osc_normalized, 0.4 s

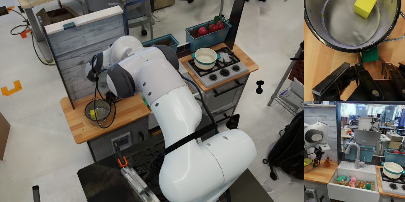R 679 72 20, -7 25 -97, 96 29 0, 30. Camera -193 242 1140, 55 -26 -79, -43 -90 0

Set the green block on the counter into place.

[-0.001, -0.003, 0.000, 0.003, -0.002, 0.001, 0.99]
